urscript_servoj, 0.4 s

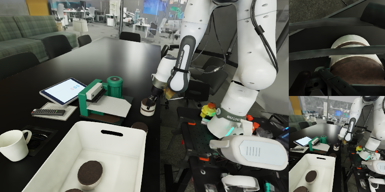R joints -28 24 -3 -156 -13 191 9, 367 -195 59, 15 -7 -99, 46 89 0, 80. Camera 429 561 583, -1 -86 -52, -99 -6 13
servoj([-0.4874, 0.4158, -0.0545, -2.7288, -0.2269, 3.3336, 0.1657])
rq_move(26)

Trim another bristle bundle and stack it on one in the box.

servoj([-0.5771, 0.2254, 0.1803, -2.6325, -0.2372, 3.0486, 0.1327])
rq_move(142)
